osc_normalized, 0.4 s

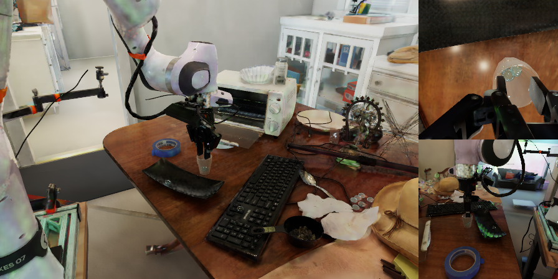R 472 272 77, -2 -1 -100, -43 90 0, 31. Camera 226 -481 542, 30 84 -46, 94 -34 -1

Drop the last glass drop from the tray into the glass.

[-0.002, -0.001, -0.003, -0.004, -0.006, -0.001, 0.52]
